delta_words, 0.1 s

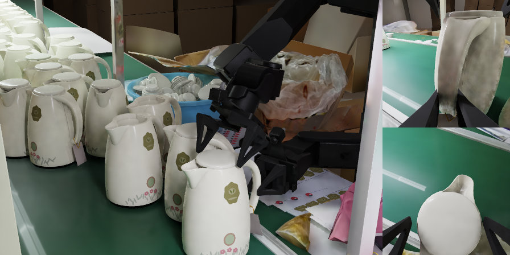R 57 445 1029, -42 76 -49, -76 -1 65, 99. L 136 543 1072, -61 8 -79, -79 0 61, 21. Camera 664, 0 35 94, 100 0 0

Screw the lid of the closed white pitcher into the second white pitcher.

R left 2 up 9 away 2 tipaway 0 open 1 L right 0 close 21
